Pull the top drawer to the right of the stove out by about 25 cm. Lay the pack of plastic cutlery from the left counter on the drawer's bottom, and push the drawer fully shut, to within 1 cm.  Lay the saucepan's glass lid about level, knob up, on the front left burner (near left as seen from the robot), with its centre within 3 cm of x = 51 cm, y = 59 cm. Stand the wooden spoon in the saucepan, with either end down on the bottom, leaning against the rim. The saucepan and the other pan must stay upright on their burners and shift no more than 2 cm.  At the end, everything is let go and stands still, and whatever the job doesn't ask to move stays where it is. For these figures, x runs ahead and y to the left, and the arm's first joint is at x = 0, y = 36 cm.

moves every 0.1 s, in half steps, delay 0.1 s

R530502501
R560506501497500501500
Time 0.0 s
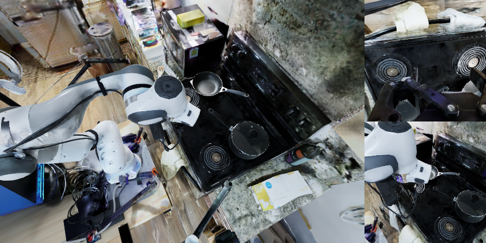C562 R499673341505598519466484593088e381619300

R588506501495500501500
R583504501
R593504500493498503500
R602502498493496503500
R609500497495496501500
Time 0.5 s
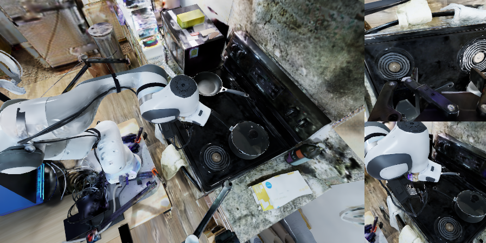C562 R510676341505598517467485593088e390614303

R591498496495496501500
R594502495493498500500
R598502496493498500500
R610502496493496500500
R591502496493496500500
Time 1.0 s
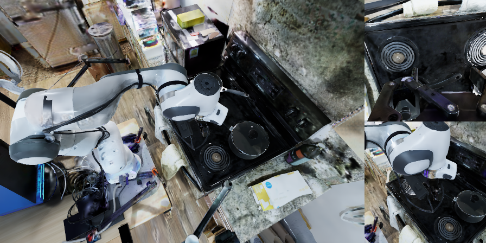C562 R525677341504599515467487594088e404608308

R596504495493496500500
R600506497493496500500
R610506496493496500500
R593504497495498501500
R596508499
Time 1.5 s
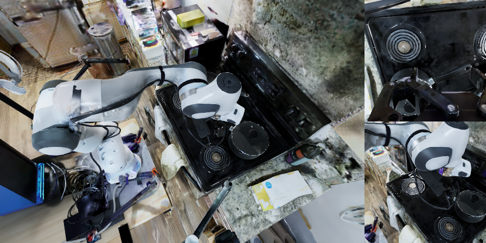C562 R540679341503599511467491594088e419606314

R600508499495498501500
R608510502
R591506503
R596510503497496501500
R599510501
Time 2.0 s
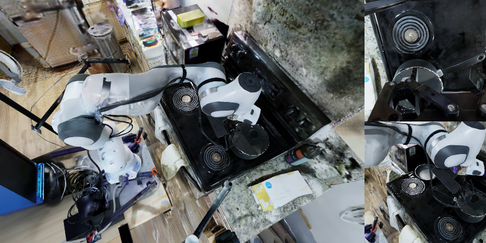C562 R554682340502600507467494594088e434606320

R608512502497496501500
R591508500
R592512499496498502500
R594514498495498504500
R598514496495498504500
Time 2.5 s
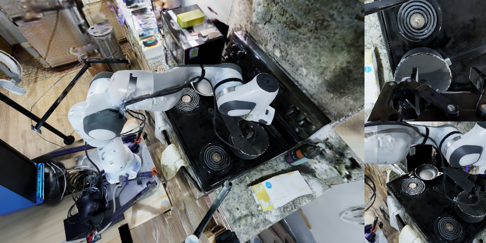C562 R569686340503600504466497594088e448610325

R582512495497498505500
R576512494497498505500
R566510495499498506500
R559506495499496506500
R551504496
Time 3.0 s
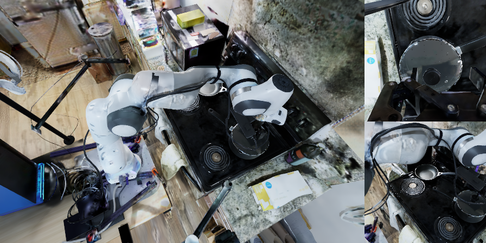C562 R583690339502600501466500594088e461617330

R544502496
R536500498
R530498497
R527498498501498503500
R524498498
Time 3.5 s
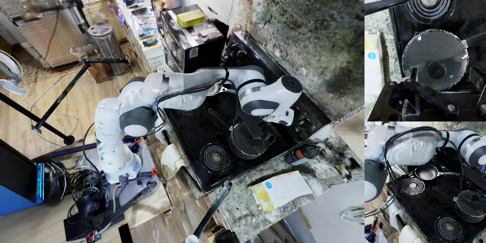C562 R589691339502600500466501594088e468621331

R524498498
R519498500
R513498498
R508496498
R505494499
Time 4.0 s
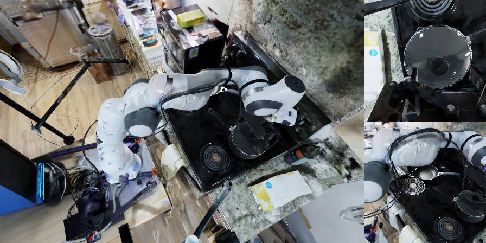C562 R592692339502600499466502594088e471623332

R503494499
R502494501
R503496499
hold
hold
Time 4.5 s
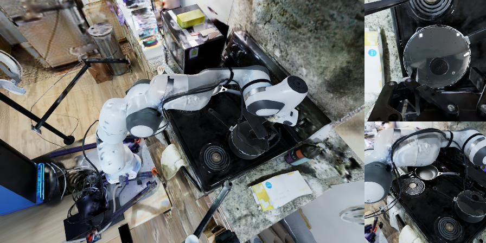C562 R592691339501600500465500594088e472624332

hold
hold
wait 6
R508524510
R520552517
R529568522
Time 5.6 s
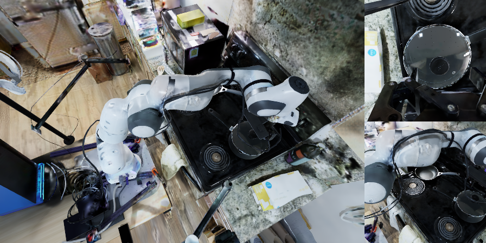C562 R593692339500600501465499594088e474626332

R535588523
R540596524498500496500
R532572517
R525564513
R517556510
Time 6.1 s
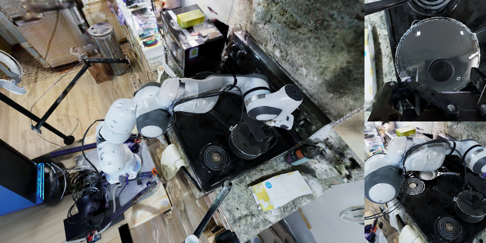C562 R596706342498600500464499593088e478630334

R514546508
R508542507
R505530508
R503518507
R503510507500502496460
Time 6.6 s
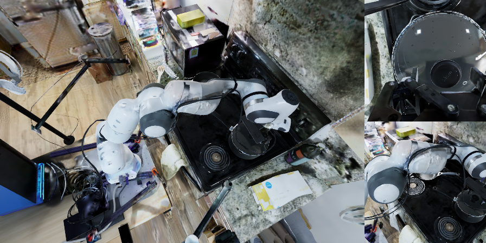C562 R598713342498600499464500593088e480632335

R503506507500502496460
R503506507500502496460
R500506507500502496460
R497504505501502498460
R496502502501502498460
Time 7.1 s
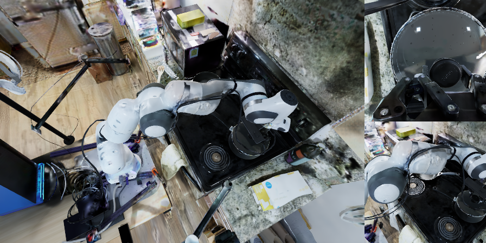C562 R599714343500600500464500593055e480632335

R496500500500502500460
R496500500500502500460
R496500500500502500460
R496500500
R496500500
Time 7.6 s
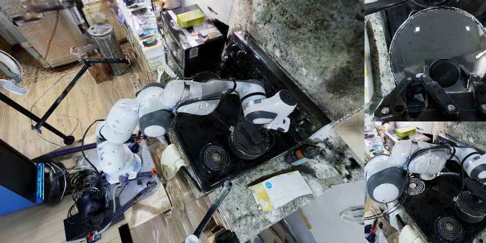C562 R599714343500600500465500594053e479632335

R496500500
hold
R497466501
R499434502
R499402502
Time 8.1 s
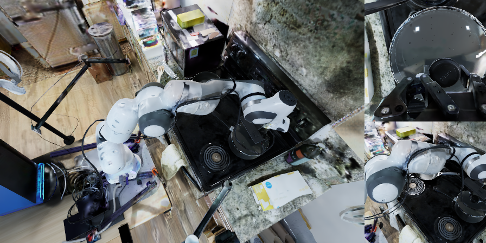C562 R598714343500600500465500594053e479631335

R499372497
R503386495
R505416491
R508448486
R509470485
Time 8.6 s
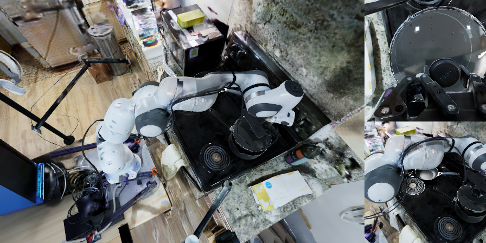C562 R597701345501600502465499594053e477629334

R509476485
R509476485
R514476488
R518476492
R520478498
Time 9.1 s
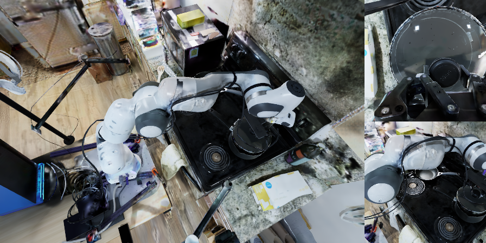C562 R596701343498600501466499594053e477629334

R517482503
R511488504
R505492503
hold
hold
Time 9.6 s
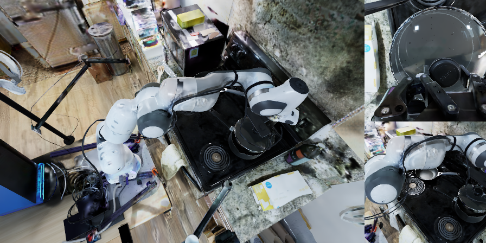C562 R598698343500600500465500594053e478630334

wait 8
R474498517
R449494535500496500490
R425490551
R429484549
R424482550502498497490
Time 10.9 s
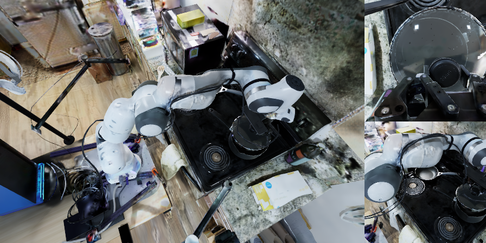C562 R594698346498600499463501593053e475628335

R418484549
R410488549503498495490
R424492541
R419494542503498495490
R413496544503498495490
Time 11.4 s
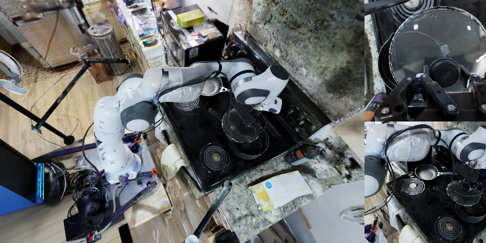C562 R581696355497600498461501592053e465620335

R406496549503498495490
R422496542503498495490
R419496542504498493490
R415496540504498493490
R406498544502498492490
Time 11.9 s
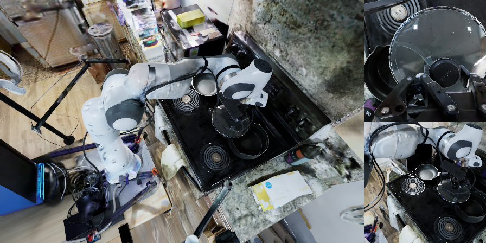C562 R568696362497600498459500591053e455614333

R422498537502500492490
R418498540502500492490
R415500540504500493490
R407502543504498493490
R423502536504498493490
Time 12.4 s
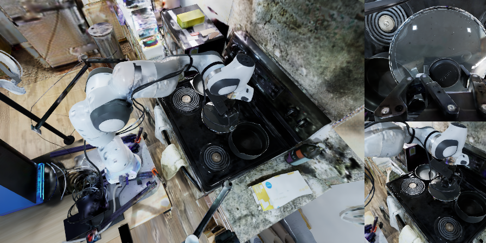C562 R555696369497600498458500591053e445610330

R420502536502498492490
R417504537502500492490
R410506542502500492490
R426504535504500493490
R422504537505498491490
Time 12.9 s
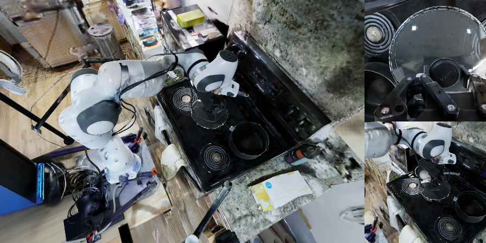C562 R541698375496600497456501590053e436607327

R422506537505498491490
R414508542505498491490
R427506536504500493490
R427508540502500492490
R428510546502500492490
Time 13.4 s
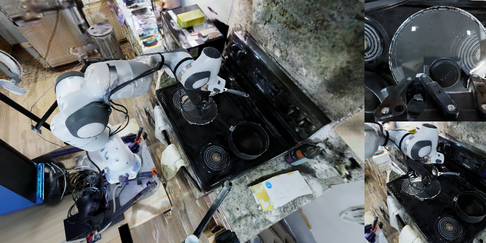C562 R527700382497600498454500589053e429606323

R423514552505498491490
R437510544505498491490
R438514549505498491490
R441516556506500494490
R438520568506500494490
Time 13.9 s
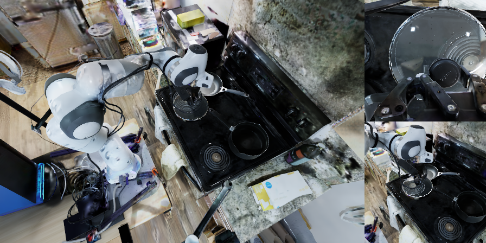C562 R516703390498600497452502588053e425605322

R449516558506500494490
R454524566508500495490
R463530571507500497490
R464538581507500497490
R471534571507500500490
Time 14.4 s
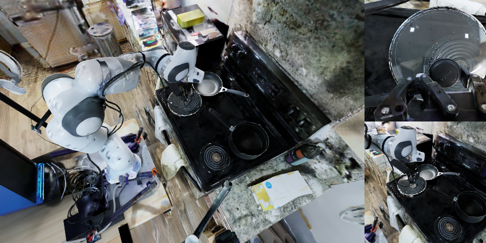C562 R507707400500600497450503587053e424606323

R478548573507500500490
R485558572507500500490
R489568577509502501490
R489556566507502500490
R491564558506504501490
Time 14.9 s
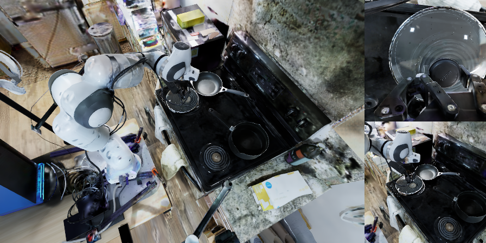C562 R504716410501600497448503585053e429606329

R495564548506504501490
R498562543507504500490
R498544534507504500490
R505534535507504500490
R511522537507504500490
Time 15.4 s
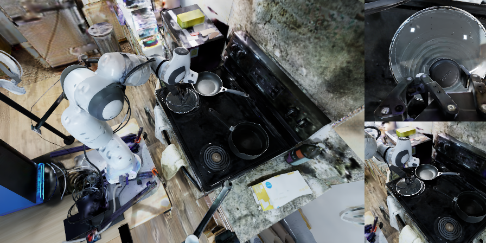C562 R503728416500600497448503585053e434608336

R512512535507504500490
R515504537507504500490
R517500538505504499490
R517498538505504499490
R515498534504504500490
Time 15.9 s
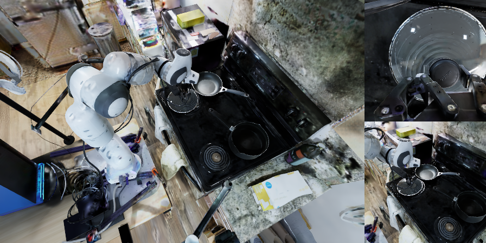C562 R506730418500600498448502585053e437609339

R514502532
R512504530
R513506529
R510504527
R507504520
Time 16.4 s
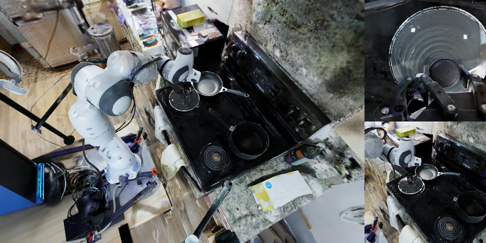C562 R508731421500600498448501585053e439610341

R503504518
R501502514
R499502513
R500502512
R498502511
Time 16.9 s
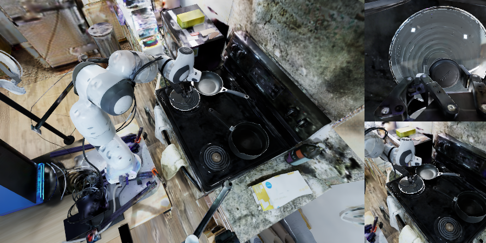C562 R509731422500600499448501586053e440611342

R498502511
R498502508
R497502505
R496502502
hold
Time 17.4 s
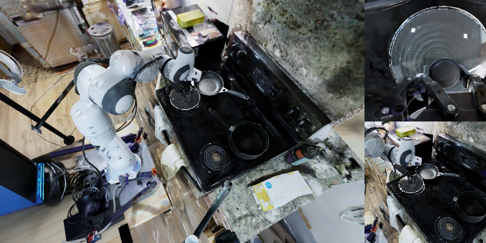C562 R509731424500600499449501586053e441611342

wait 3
R502500501
R505500503
R505500503
R505500503
R505500503
R505500503
R503500502
R503500502
hold
hold
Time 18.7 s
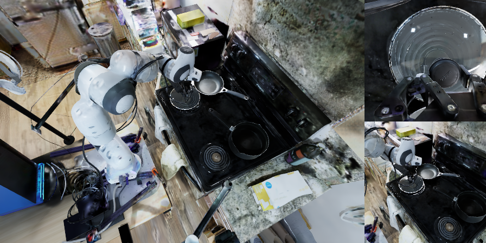C562 R509731424500600499450500586053e441611343

hold
R501502498500498500522
R501502498500498500522
R501502498500498500522
R499502497500498500515
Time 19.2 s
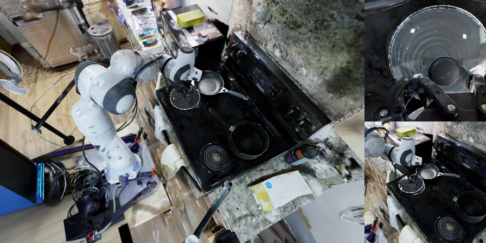C562 R510730425500600500450500586064e441611343

R497506493500498500507
R497506493
R497506493
R497504493
R497502493
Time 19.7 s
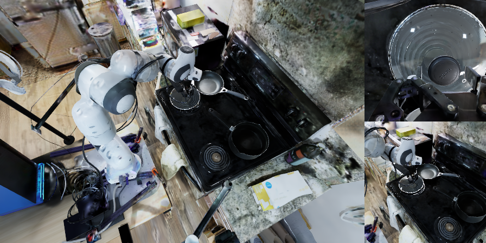C562 R510731425500600500449500586075e441611343

R498502496
hold
hold
R499464497
R499432497
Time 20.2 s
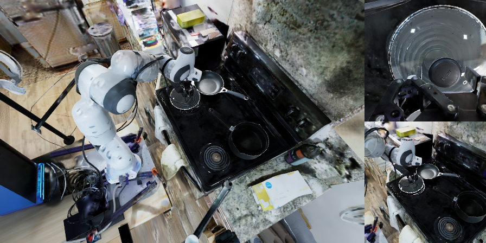C562 R509731425500600500449500586075e441611342

R499400497
R496378495
R495402492
R495436492
R494470490495502504500
